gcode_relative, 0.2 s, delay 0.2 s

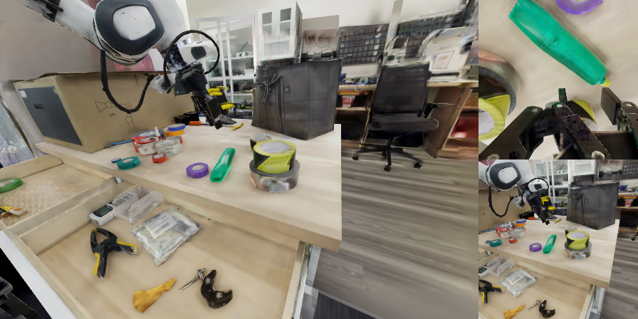R 704 -298 150, 28 -17 -94, 54 84 1, 42. Camera 269 -600 281, 79 42 -44, 43 -90 -7

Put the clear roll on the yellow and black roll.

G91 G1 X4.4 Y59.9 Z-5.8 A0.0 B0.0 C0.0 S42.6
